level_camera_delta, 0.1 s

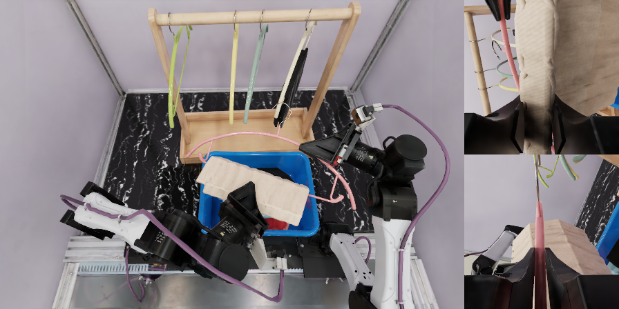R 173 513 319, -84 -2 54, 20 92 34, 12. L 37 536 211, 67 28 68, -14 96 -25, 25. Camera 957, -1 87 50, 100 1 0

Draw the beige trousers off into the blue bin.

R493500479498490500488 L526509514499503500475
